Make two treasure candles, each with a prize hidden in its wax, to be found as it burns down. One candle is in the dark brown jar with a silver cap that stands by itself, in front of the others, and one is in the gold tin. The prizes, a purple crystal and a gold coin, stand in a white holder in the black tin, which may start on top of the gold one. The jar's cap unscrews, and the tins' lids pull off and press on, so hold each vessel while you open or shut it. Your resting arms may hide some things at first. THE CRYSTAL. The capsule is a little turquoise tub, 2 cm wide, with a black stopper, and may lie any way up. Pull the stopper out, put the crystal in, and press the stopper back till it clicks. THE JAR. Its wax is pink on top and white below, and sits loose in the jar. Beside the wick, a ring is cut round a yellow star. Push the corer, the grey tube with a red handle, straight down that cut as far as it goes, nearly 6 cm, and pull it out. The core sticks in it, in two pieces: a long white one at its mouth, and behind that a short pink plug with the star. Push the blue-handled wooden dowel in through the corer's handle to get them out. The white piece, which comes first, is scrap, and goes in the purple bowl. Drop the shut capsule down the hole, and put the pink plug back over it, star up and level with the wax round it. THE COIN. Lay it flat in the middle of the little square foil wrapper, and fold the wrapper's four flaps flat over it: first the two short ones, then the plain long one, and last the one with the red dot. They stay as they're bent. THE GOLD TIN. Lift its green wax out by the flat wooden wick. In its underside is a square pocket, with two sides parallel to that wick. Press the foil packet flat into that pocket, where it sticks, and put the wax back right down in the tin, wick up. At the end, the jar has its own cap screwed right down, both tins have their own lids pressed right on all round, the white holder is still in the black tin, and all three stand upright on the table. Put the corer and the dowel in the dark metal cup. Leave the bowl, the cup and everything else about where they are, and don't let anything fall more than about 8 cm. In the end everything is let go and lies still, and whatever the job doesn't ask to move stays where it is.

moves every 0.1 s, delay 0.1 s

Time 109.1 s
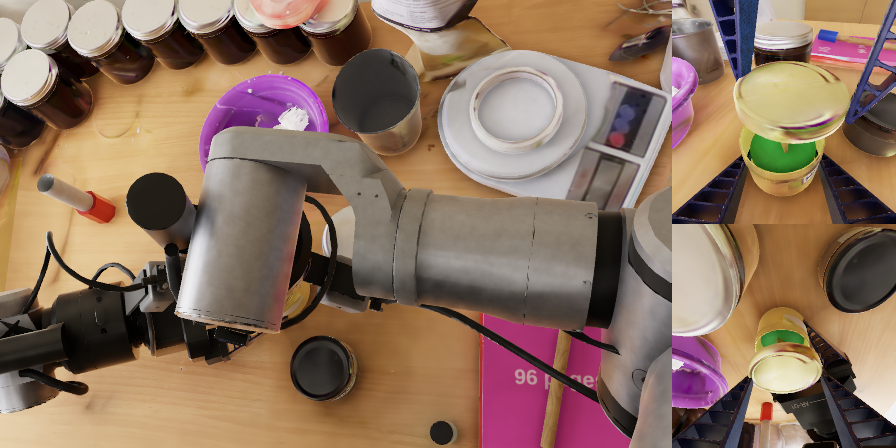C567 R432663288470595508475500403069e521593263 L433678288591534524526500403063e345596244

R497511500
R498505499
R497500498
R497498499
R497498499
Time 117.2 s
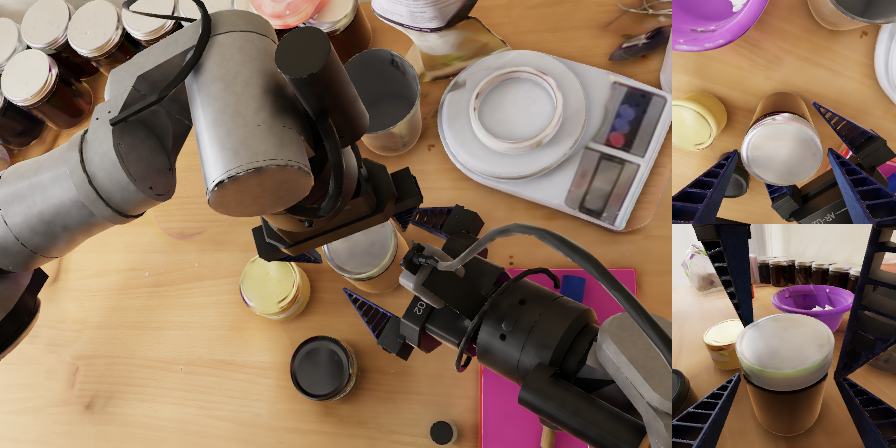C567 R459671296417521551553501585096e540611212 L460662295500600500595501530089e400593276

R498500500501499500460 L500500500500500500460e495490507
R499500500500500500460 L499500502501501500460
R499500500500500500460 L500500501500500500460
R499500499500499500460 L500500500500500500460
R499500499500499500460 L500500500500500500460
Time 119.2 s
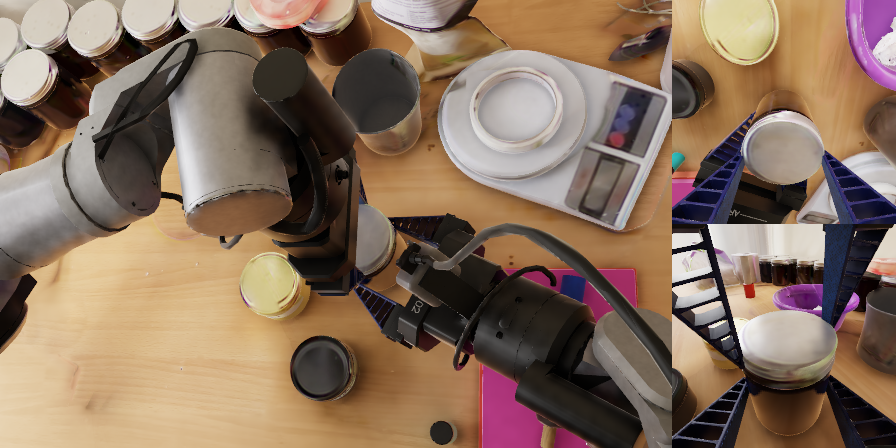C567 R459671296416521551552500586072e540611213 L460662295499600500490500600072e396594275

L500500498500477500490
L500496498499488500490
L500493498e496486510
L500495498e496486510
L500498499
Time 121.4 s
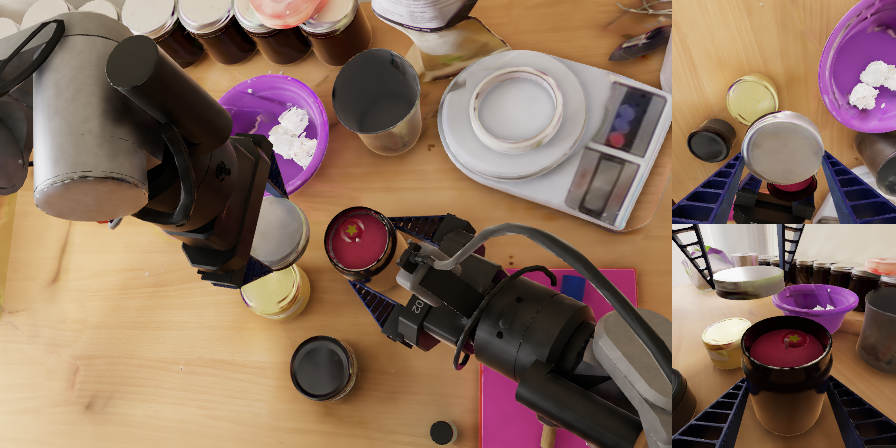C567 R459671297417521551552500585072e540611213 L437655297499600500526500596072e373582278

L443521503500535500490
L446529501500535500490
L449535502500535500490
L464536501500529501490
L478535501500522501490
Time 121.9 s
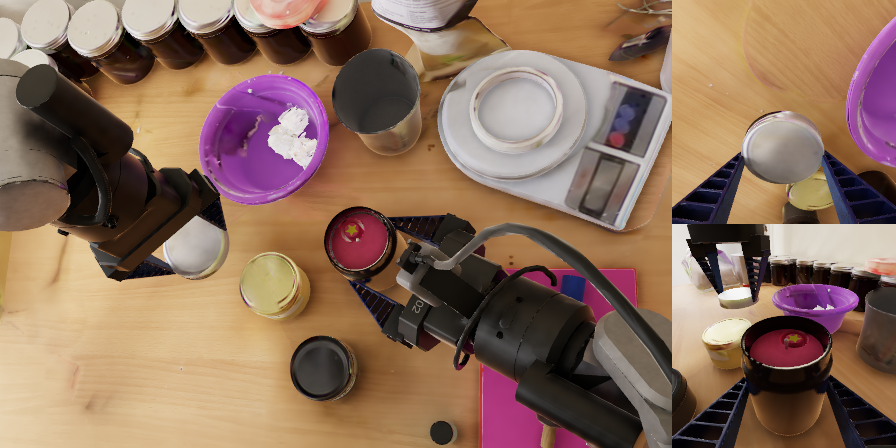C567 R459671297417521551552500585072e540611213 L408671298500600500584500554072e355580270

L491526500500511500490
L496518501
L500511502e503511496
L499509501e502509496
L499505501
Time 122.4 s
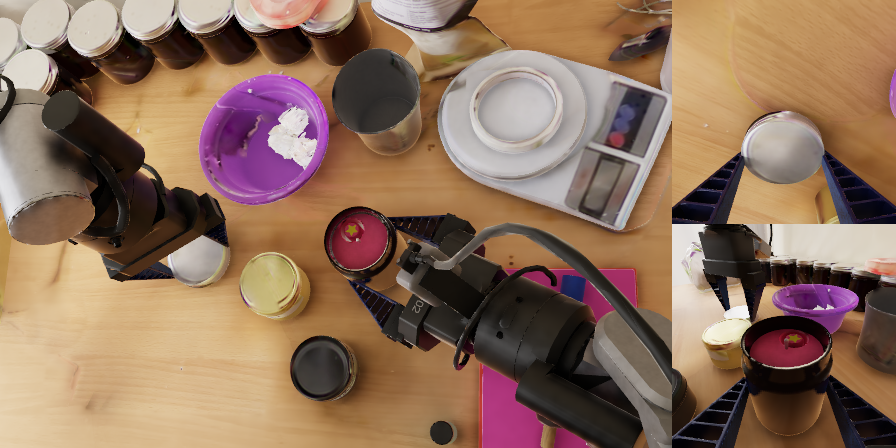C567 R459671297417521551552500585072e540611213 L406680298500600499589501546072e355584268

L500501502
hold
hold
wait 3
R500500500500500500523 L500500501500501500516
R500500500500500500523 L500500501500501500516
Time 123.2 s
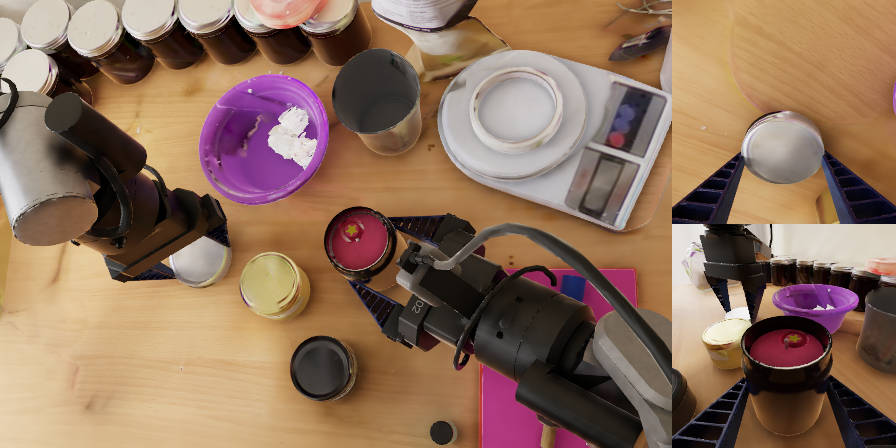C567 R459671296417521551552500585074e540611213 L406680298500600500589500546073e355584268

R500500500500501500519 L500500500500500500513
hold
hold
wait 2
R509495496 L500489500
R517491490 L500478500
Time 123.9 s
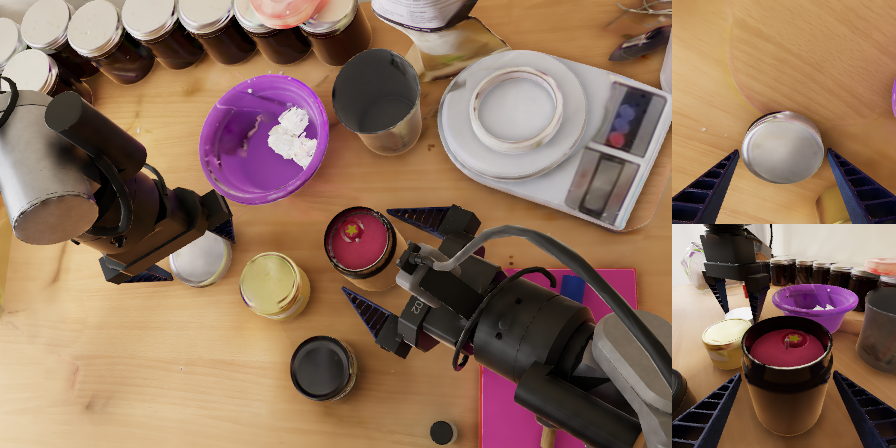C567 R460671296417521551553500585094e542610210 L406679298500600499589501545087e356582269

R527486485 L497464503498512502500
R532481481 L494456503494524504500
R527478484493512504500 L485453511493528503460
R518475487487523509500 L475455515492528503460
R512476478481524510460 L464463520492527503467
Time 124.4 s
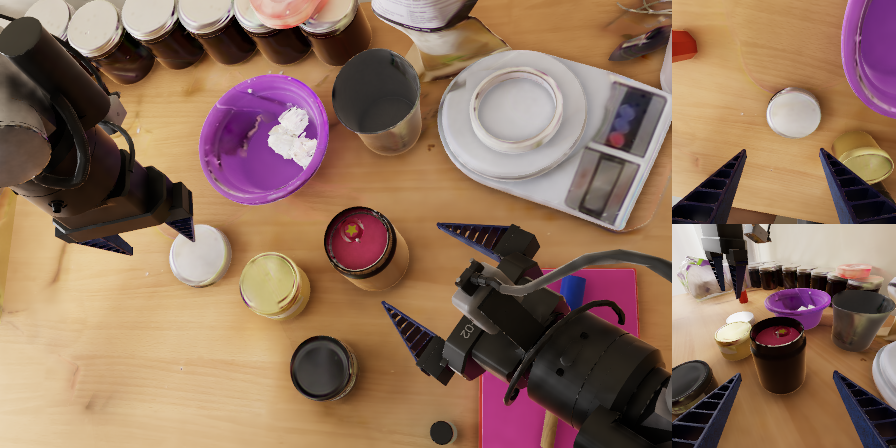C567 R473661288426522563566511574094e551600199 L400658300492599489600509504053e356573274

R513480475475522508460 L459471521491528501486
R508486471472516504460 L453481522490527501495
R503492468470512501475 L451489522489527501500
R499497469471507497488 L457495519490523500500
R496500471472503495500 L462499517491519499500
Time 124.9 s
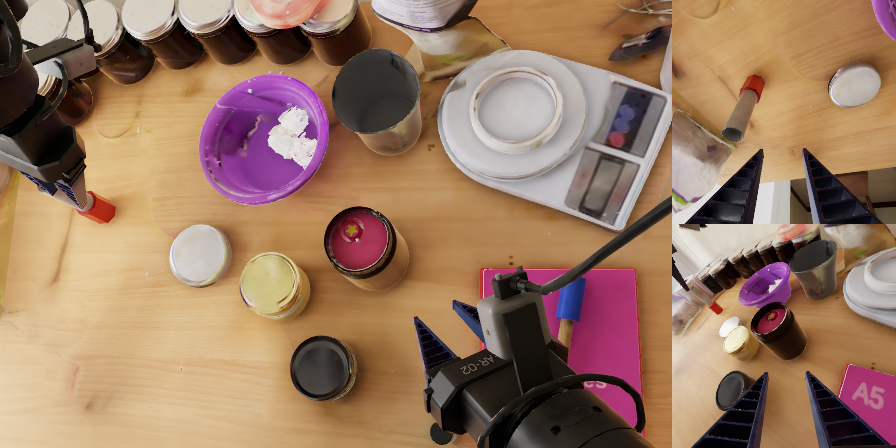C567 R479657273445554564583544533037e561585195 L378649312482596477587504450040e359566278

R496503475474500492500 L473501511493513500500
R496505477475498490500 L482501507496507500500
R497505480477496487500 L492500504498503500500e505494504
R497505482479494485500 L497499501e502492503
R496506484481493484500 L498499501
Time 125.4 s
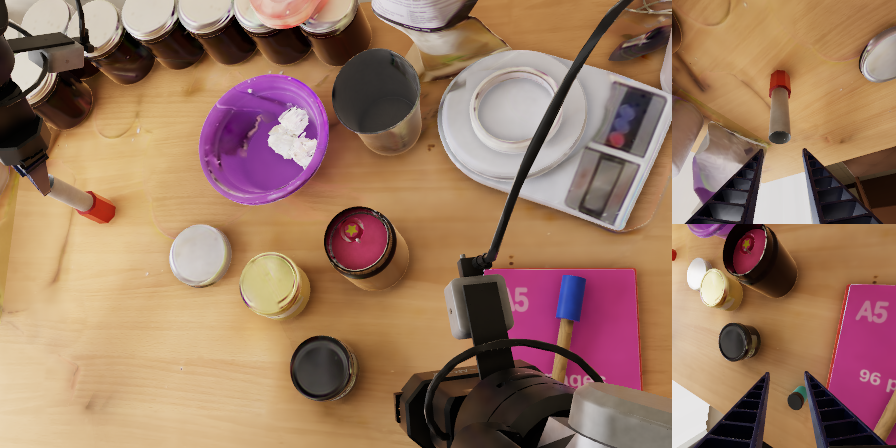C567 R477661260459587527591539513037e563580223 L370649315479594473579500438040e363566280

R497508486481492482500 L498499501
R498508487483491480500
R498508489485491479500
R498509489487492481500
R500508492489492483500 Le500492501
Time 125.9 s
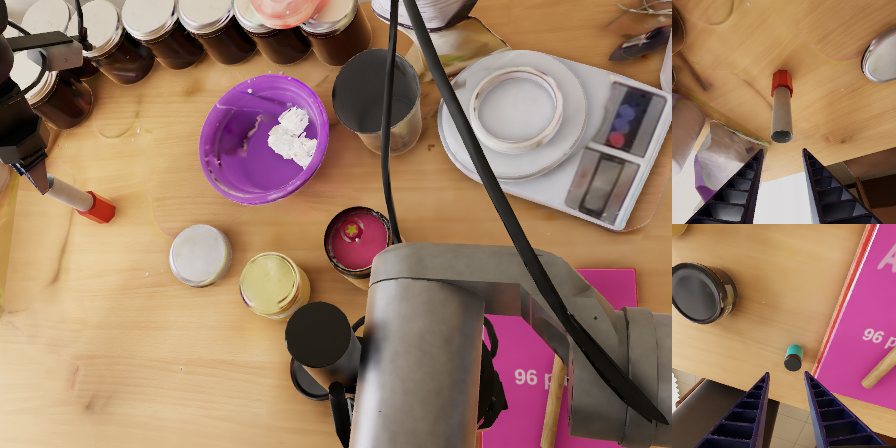C567 R476665251490599492597511519037e546589248 L370649315479594473579500439040e364564281

R501506494492494487500 Le500491502
R500504498496496491500 L497499501
R501502499498498495500
Re497494507
Re500493505
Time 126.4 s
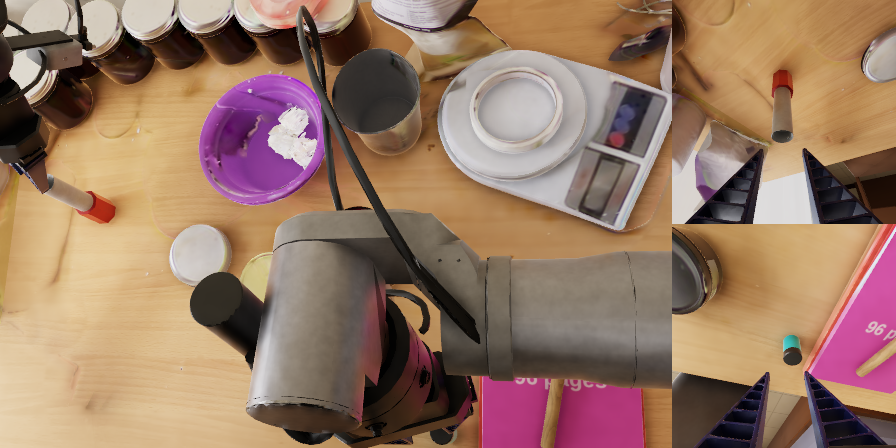C567 R475667249505598483597500525037e534592257 L370649315479594473579500439040e364563281

R502501501
hold
hold
hold
R503503499 L500504500500504500500
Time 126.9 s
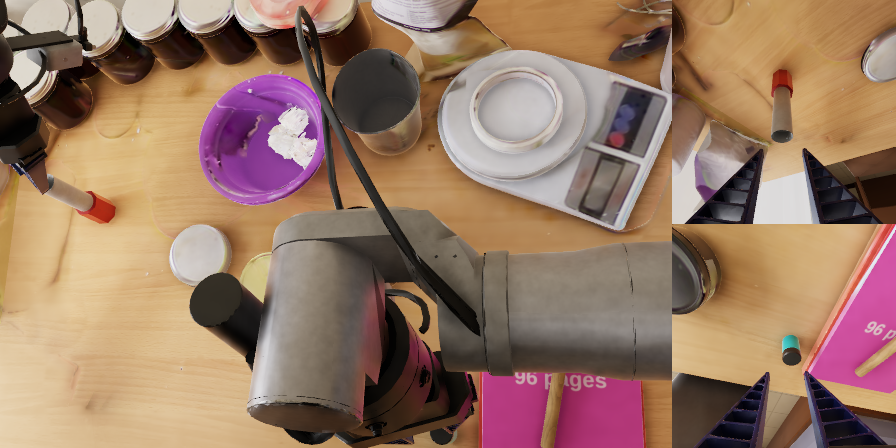C567 R476667249505598483597500526037e534590258 L370649316479594473579500439040e364563281

R506505498 L499508500500509500500
R504515498 L500509499500511500500
R501524498e499503499 L500509499500511500500
R501518498e498500501 L500519499500506500500
R501508500 L500529498
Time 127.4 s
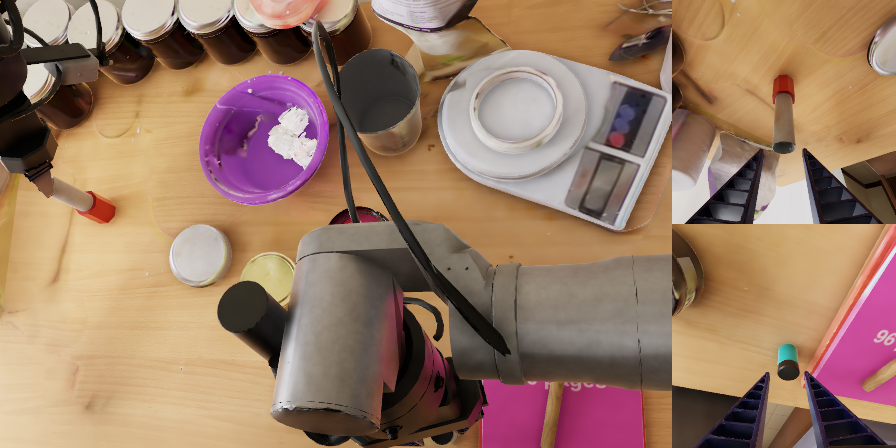C567 R478674249505598483597499525037e535591257 L369654316475594477569501427040e364565281

R499503501 L500532498
L500531499
L500521498
L499510498
R499500499500500500464 L500504500499500500460
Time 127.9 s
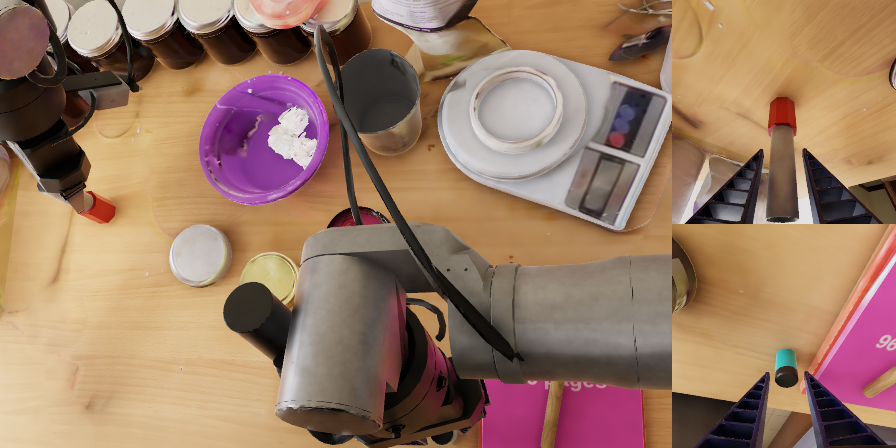C567 R478675249505598483597499525037e534591257 L369666316475594477569500428040e368571281

R499500500500500500464 L501502499499501500460
R500500500500500500479 L501501499500500500476
R500500500500500500479 L501501499500500500477
R500500500500500500479 L500501499500501500477
L500501499500501500477
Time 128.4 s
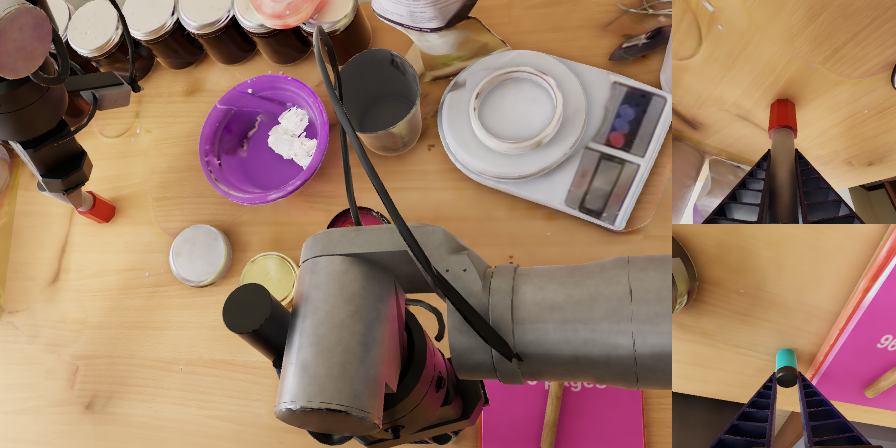C567 R477675249505598483597499525022e534591257 L369667316475594477569500427023e368572281

hold
hold
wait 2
R500490500 L500488500
R500480500 L500475500
R499476509501504501490 L501478502507507495490
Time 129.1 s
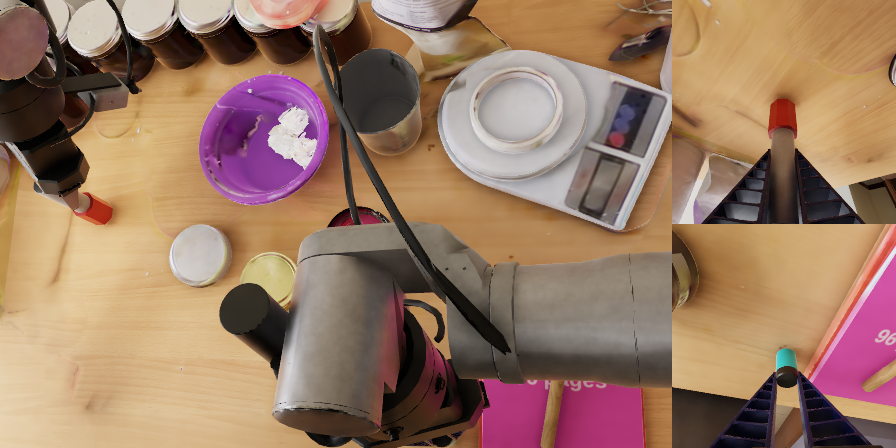C567 R478671248506598482597499525022e535589258 L369662315475594476569500427023e363569278

R500478516501508501490 L503488502513515491490
R501479533502514500490 L504493493517516489490
R501479546502519500490e506477510 L508494490521514486490
R503481554501521500490e505477510 L507498484522511483490
R503484555501521500490 L509502481522508481490
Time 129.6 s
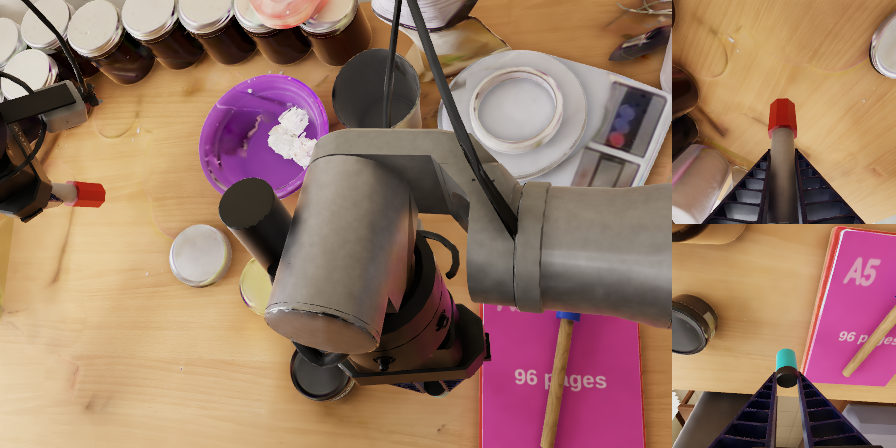C567 R479661265500598482600500498022e537582262 L370659314498599515552514416023e341557263

R503487554501521500490 L508506477519503478490
R503487554500521500490 L508508475517500476490
R502489548500519500490 L503509479513496478490
R502491543500517500490 L503510480509495479490
R501494530499512500490 L499506491506492485490
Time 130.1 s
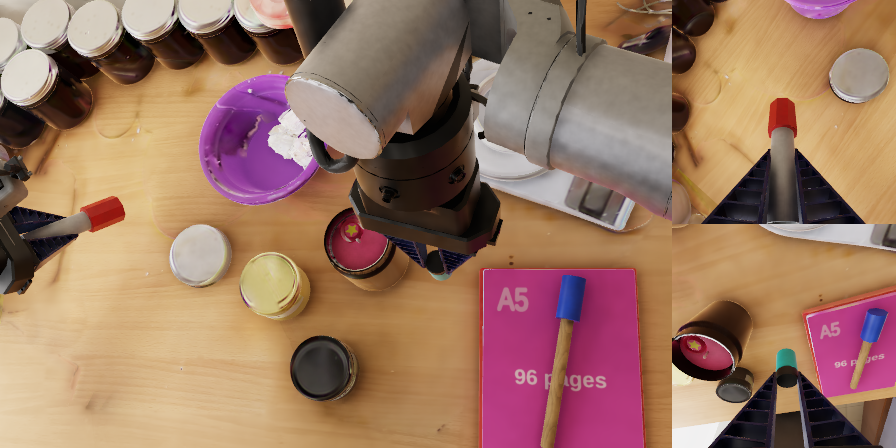C567 R481656289495598483594499466022e536577265 L374662305534584541559516420023e328550242

R501495520500507500490 L496503495503490490490
R500497509500503500490 L500500501505490491490
R500498503 L498501500504489491490
L498501499505492489490
L499503497506496488490
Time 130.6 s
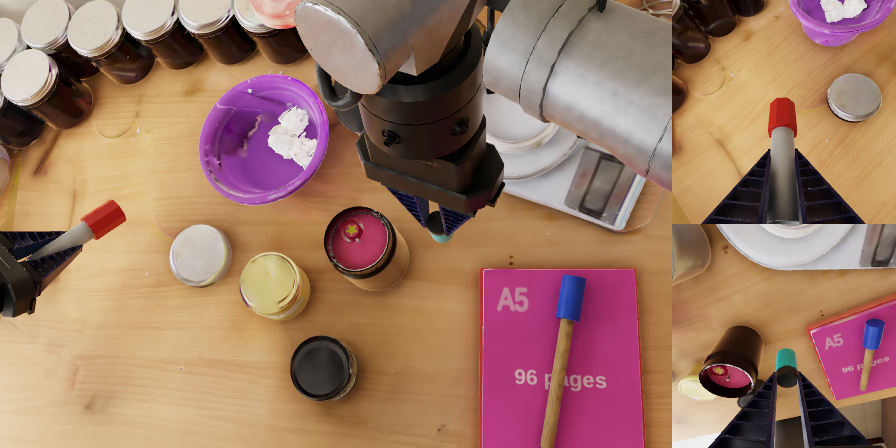C567 R481654296493598484591499458022e533575267 L374664302544571555574506433022e325561229

L499509491508505489490
Re501494501 L501512488510514490490
Re502494502 L499517488511513486490
L498517491513509482490
L496517494510507487490
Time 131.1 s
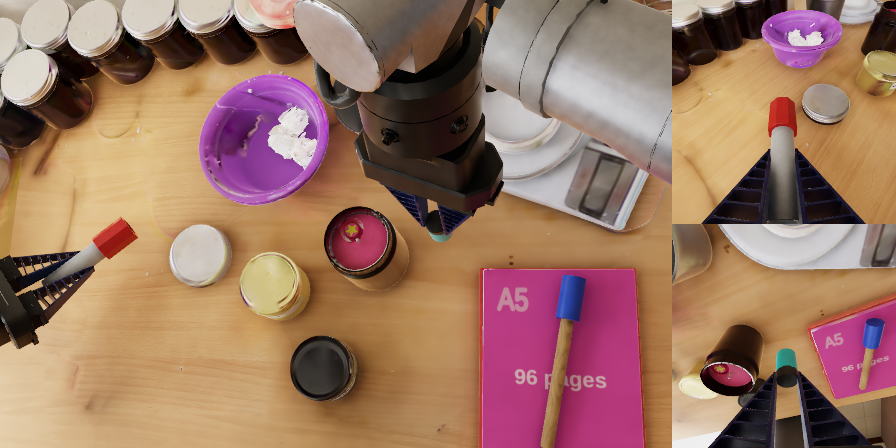C567 R481654296493598484591499458022e533574268 L377668296569547555563500422023e328574226

L494515499508506492490
L495515504505503496490
L496520503
L498513503
L499508502
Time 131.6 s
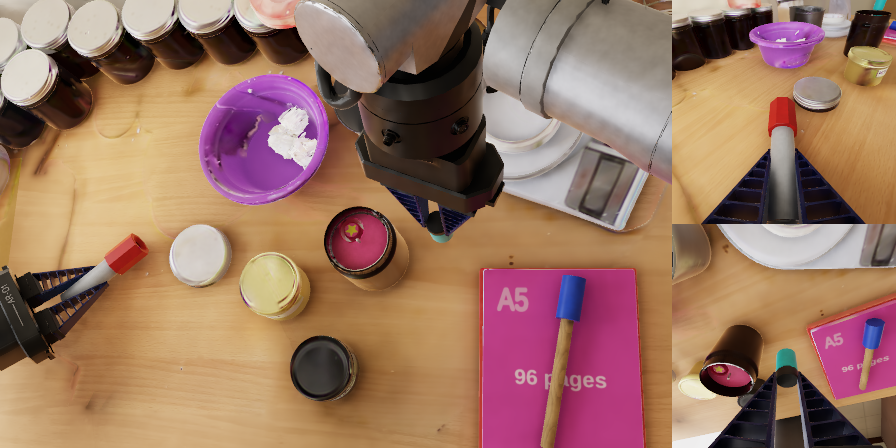C567 R481654296493598483591499458022e533574268 L376677295577534554557500418023e337593229

L499504503
L500501503
L500499503
L500499502
L500499502
L500499502
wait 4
L500500501500500500523
L500500500500500500523
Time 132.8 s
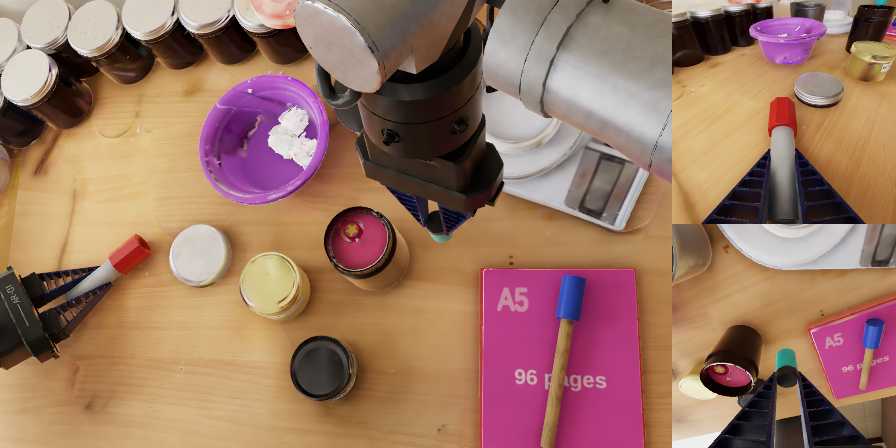C567 R481654296493598484591499458022e533574268 L376678295577534554557500418026e338594230

L499500500500500500519
L499501499
hold
hold
hold
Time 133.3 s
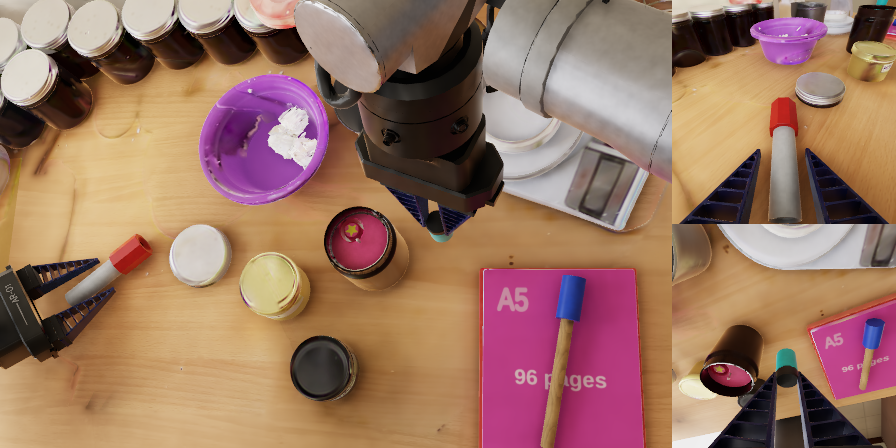C567 R481654296493598484591499458022e533574268 L375678295577534554557500418045e336591229

L501485500
L501470500
L501475500499497508500
L503488499497495516500
L507488497495495520500
L506487498495494522500
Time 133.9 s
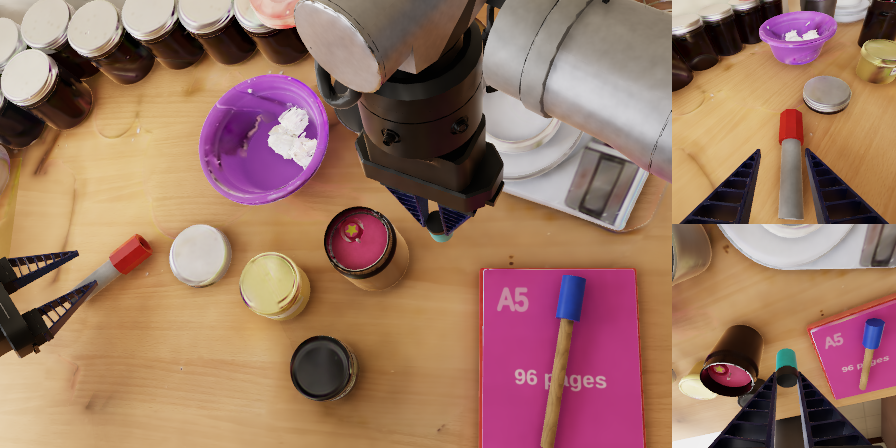C567 R481654296493598484591499458022e533574268 L374670296566549558562509422045e328577224

L508486498494494521500
L508486498493494520500
L508486502492496519500
L509487504491496519500
L511491507489497518500
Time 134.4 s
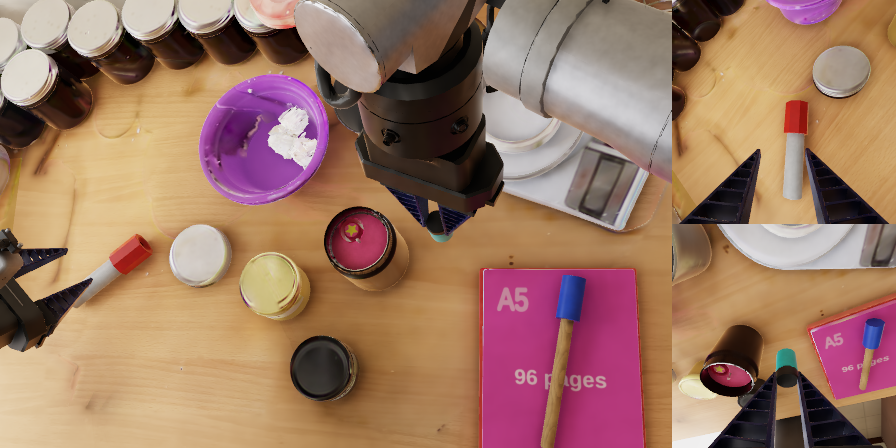C567 R481654296493598484591499458022e533574268 L374665296529580553562527426045e326569219

L514495509487498516500e504516544
L512500509484499515500e509520554
L511503508482499514500
L509505509479499512500
L508506509476499512500
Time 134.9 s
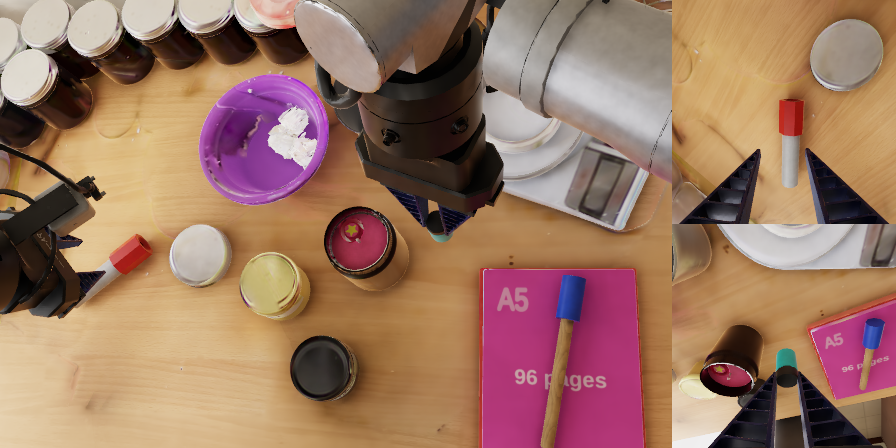C567 R481654296493598484591499458022e533574268 L379666297504596528558520421045e333580238

L505506510478499511500
L505506508479499508500
L502505505485498506500
L501503504491498504500
L500502500495500502500e507495512
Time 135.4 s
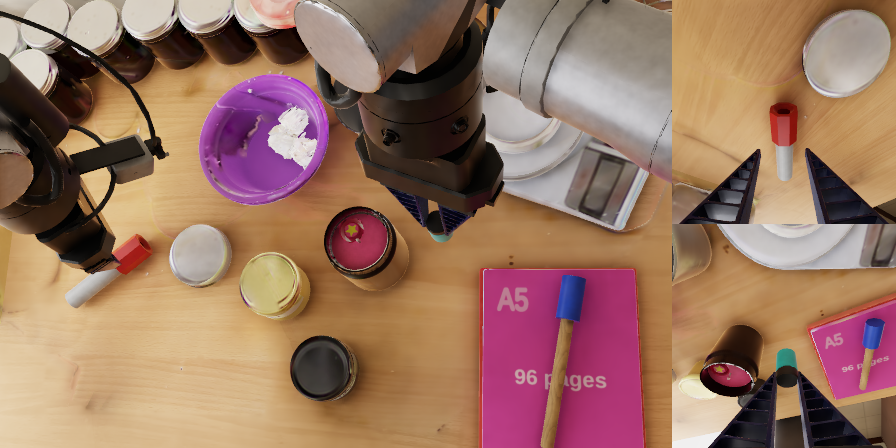C567 R481654296493598484591499458022e533574268 L382669300487599491557500418045e350588261

Le500494506
L497499501
hold
hold
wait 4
L500508499
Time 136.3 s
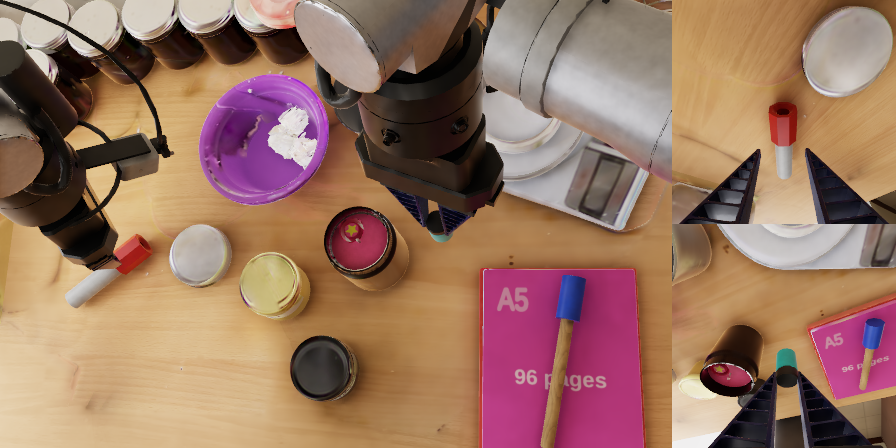C567 R481654296493598484591499458022e533574268 L382669300486599490557500418045e352588263

L500515499
L501521498
L500524499
L500518498
L500510498e501499502
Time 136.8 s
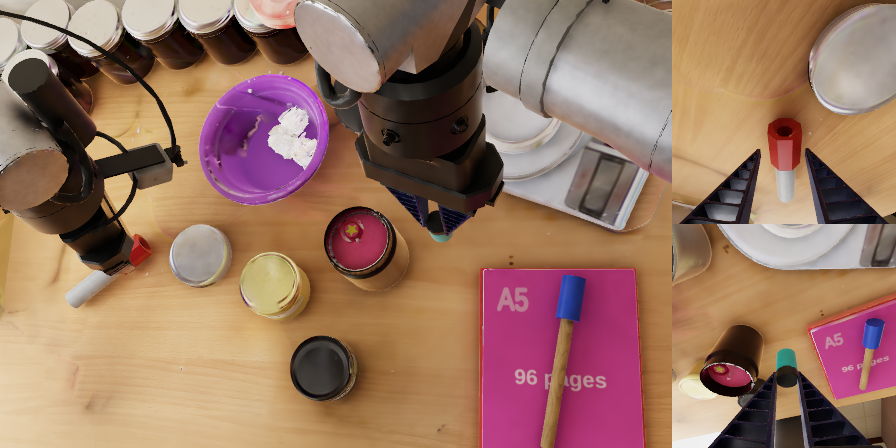C567 R481654296493598484591499458022e533574268 L382678300486598490557500418045e354590263

L501504500500500500460e500496503
L499500500500500501460
L500500500500500500469
L500500500500500500470
L500500500500500500470
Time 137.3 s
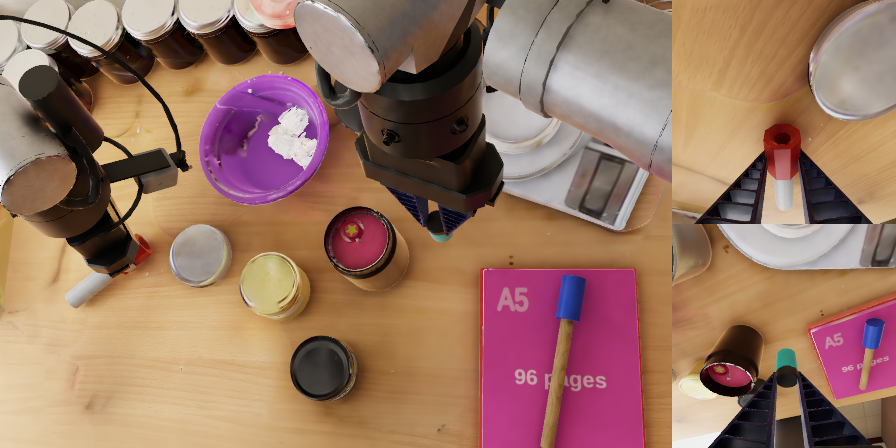C567 R481654296493598484591499458022e533574268 L382679300486598490557500418030e353589263

L500500500500500500470
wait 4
L500485500
L500470500
L516464504512502493490
L531464504522504486490
L542467499524506484490
L547469499524506483490
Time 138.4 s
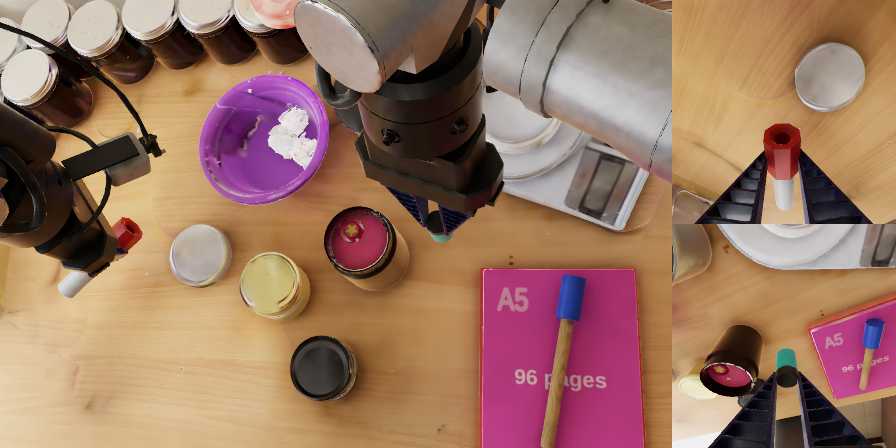C567 R481654296493598484591499458022e533574268 L391663301501599515556512418030e343583255

L551470497523506481490
L551470497522506480490
L554471496519506478490
L554471497517506477490
L555472497515507475490
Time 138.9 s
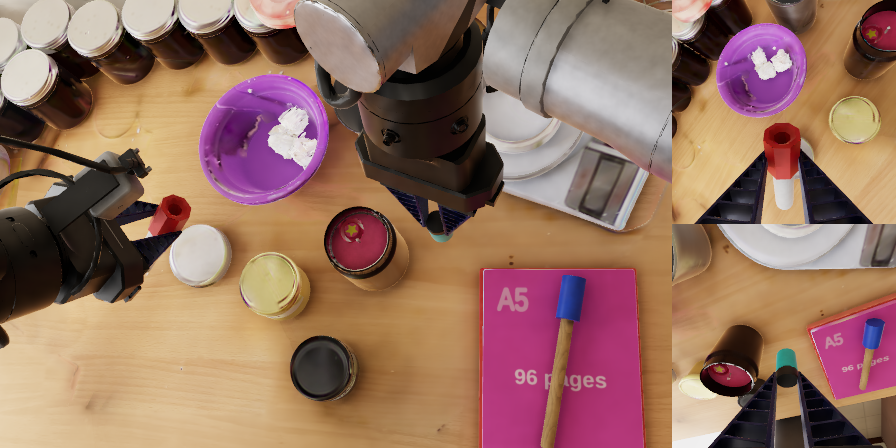C567 R481654296493598484591499458022e533574268 L416648301537581546555522419030e335583242

L556473497512508473490
L553476498509509473490
L551478500507509473490
L551482500505509472490
L551485500505510472490
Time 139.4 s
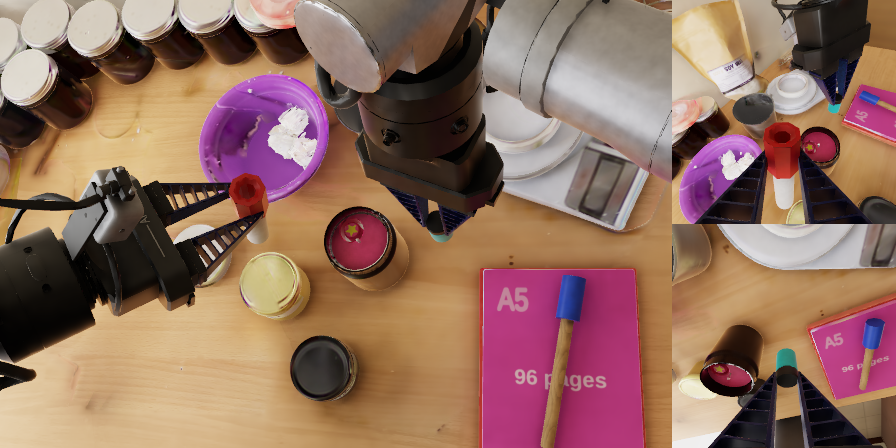C567 R481654296493598484591499458022e533574268 L448633299580536547548507413030e337591233

L534496501503507481490
L519505501502504489490
L509510500501502495490
L503514499
L501508500
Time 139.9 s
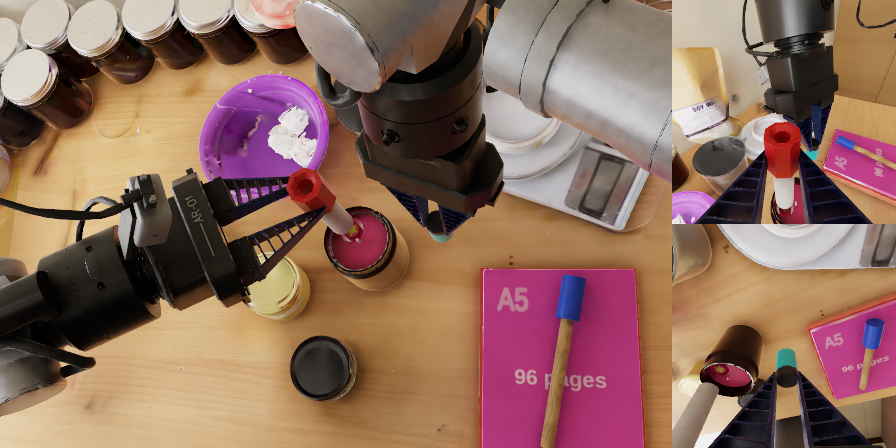C567 R481654296493598484591499458022e533574268 L458634299589518542542500409030e342596238

hold
L502498500
L502498500
L501498500
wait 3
L501503500
L501506500
L500510500
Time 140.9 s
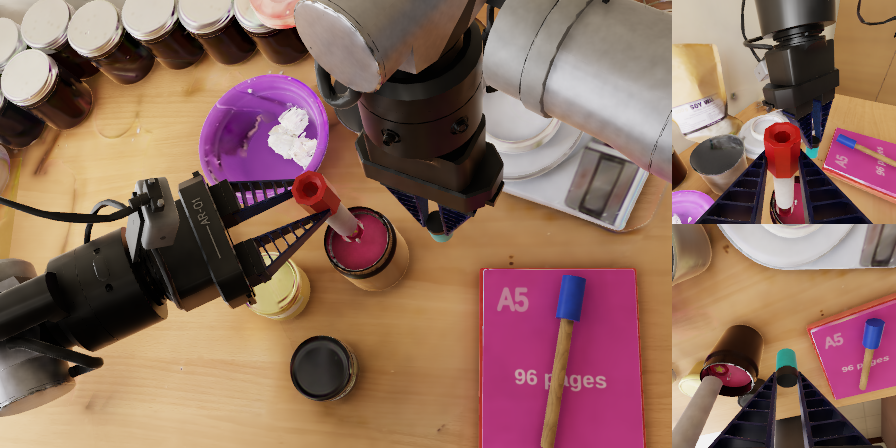C567 R481654296493598484591499458022e533574268 L459637299589518541542500409030e343597239

L500510500
L500509500
L500508500
L500508500
L499508500
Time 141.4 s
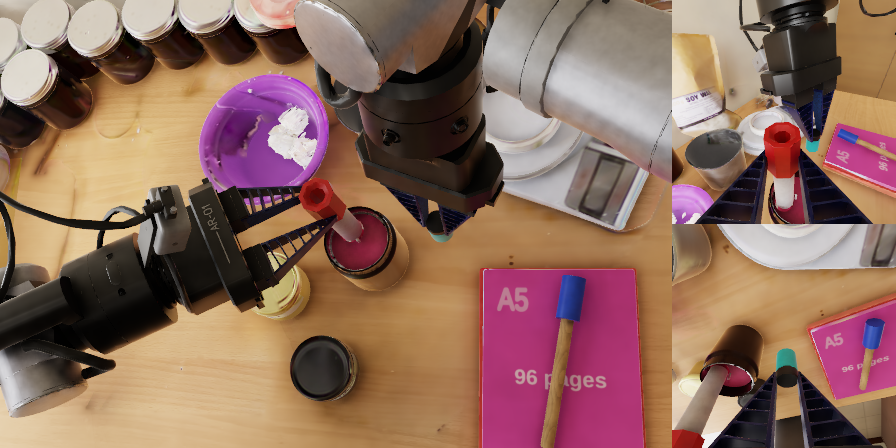C567 R481654296493598484591499458022e533574268 L459641299589517541542500409030e344598239

L499504501
L500502500
hold
hold
L500507500
L500512500
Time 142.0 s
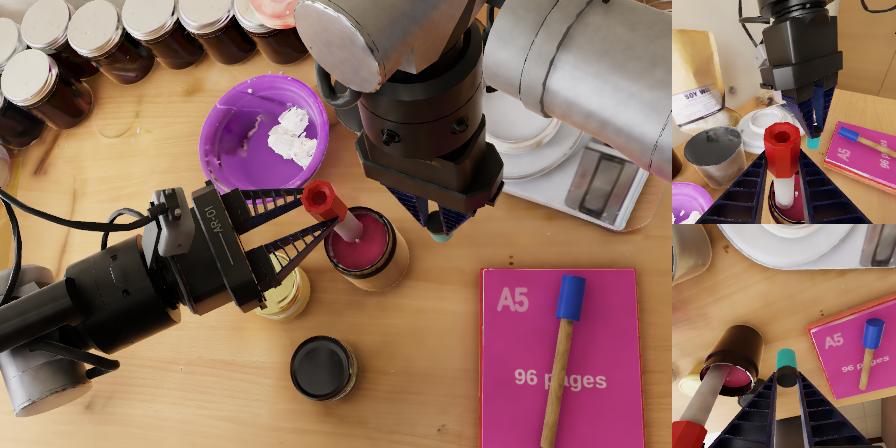C567 R481654296493598484591499458022e533574268 L459642299589517541542500409030e345599239

L499518500
L499520500
L499521500
L499521500
L499516500
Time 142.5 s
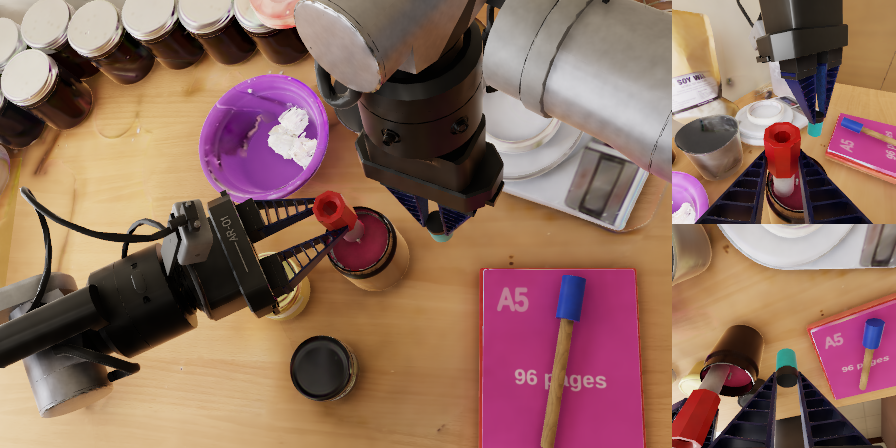C567 R481654296493598484591499458022e533574268 L459651299589517541542500409030e348602240

L499512500
L499509500
L498508500
L498505500
L499504500
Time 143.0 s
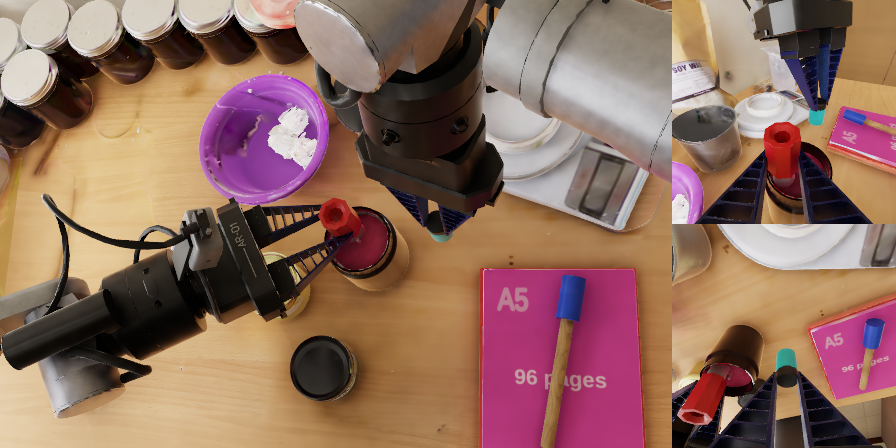C567 R481654296493598484591499458022e533574268 L459655299589517541542500409030e349603240

hold
hold
hold
L500496500
L501491500
L500483501
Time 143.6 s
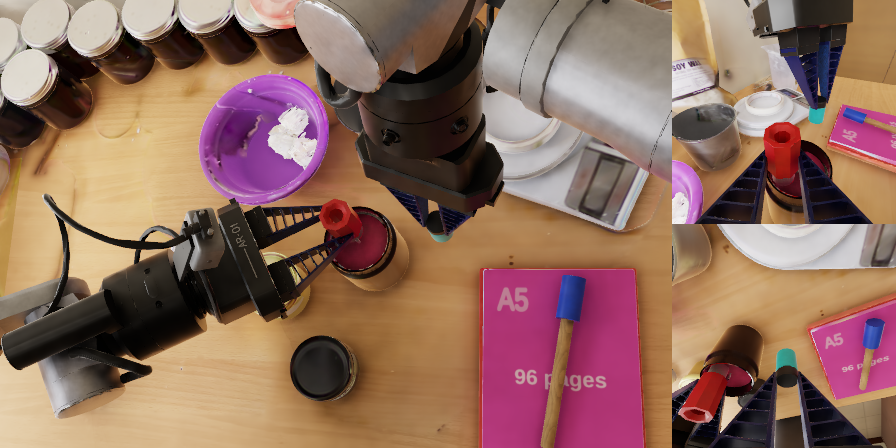C567 R481654296493598484591499458022e533574268 L459654299589518541542500409030e349603240

L500478501
L500476500
L500477499
L500477500
L500477500
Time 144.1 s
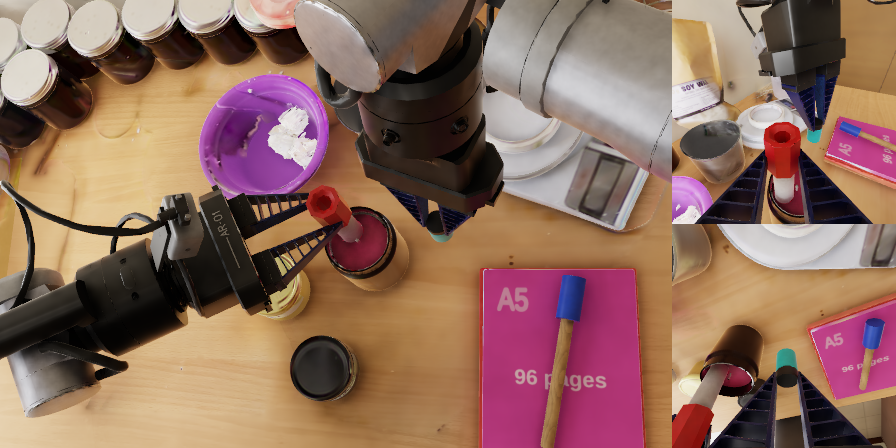C567 R481654296493598484591499458022e533574268 L459643299589518541542500409030e345599239

L501477500
L500477500
L500475500
L500473499
R492494501 L495477504
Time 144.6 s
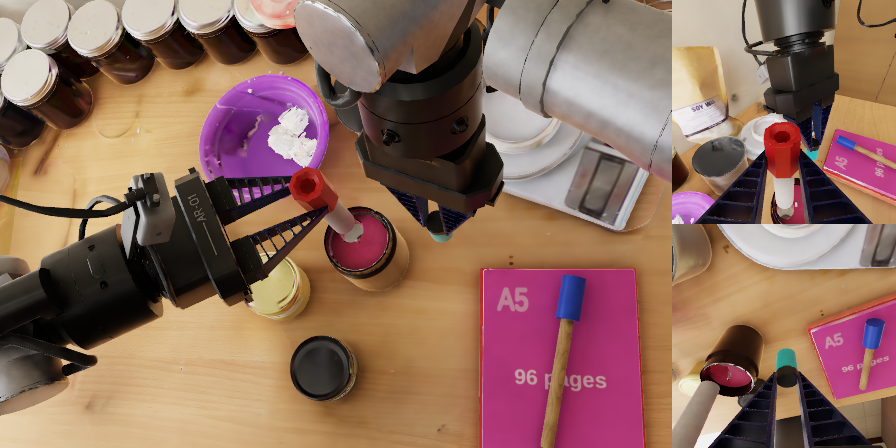C567 R481654296493598484591499458022e532574268 L459633299589518541542500409030e342595239

R483487501 L489482509
R469480503 L472493522
R460476504 L460500532
R459483504 L453513538
R463492504 L454516536
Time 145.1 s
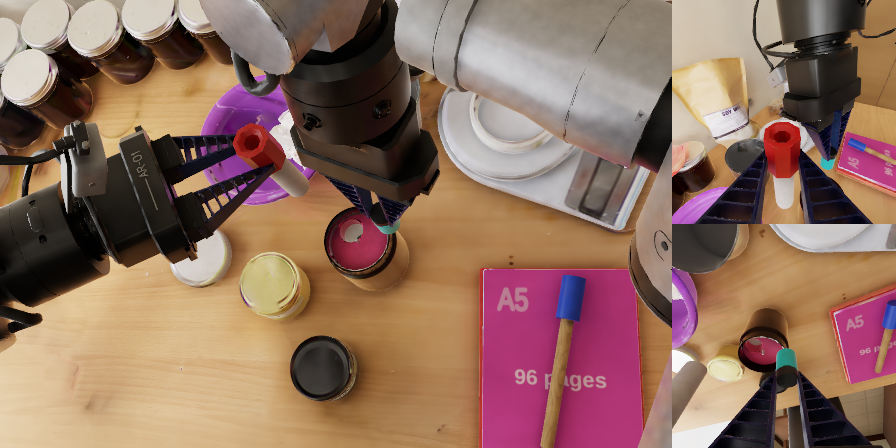C567 R465645298493598484591500458022e523571273 L444628312590516541542499409030e337582248

R476503503e478495506 L455523535
R487510502e487498503 L456527534
R495516501 L469528525
R496518500 L480525516
R500514499 L492521506
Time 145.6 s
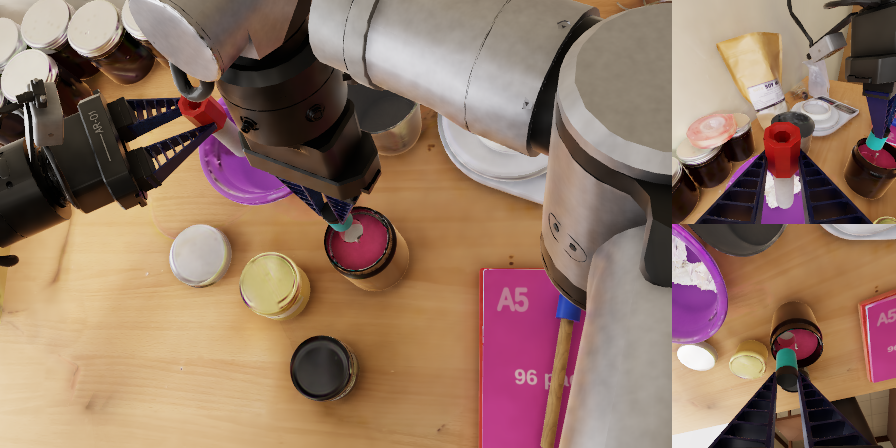C567 R457650299493598484591500458022e514571275 L427641326590517541542500409030e340578256

R501508499 L496520503e508517499
R500504500 L500512500e505512498
R500502499 L498503502
L499498502
L500498501
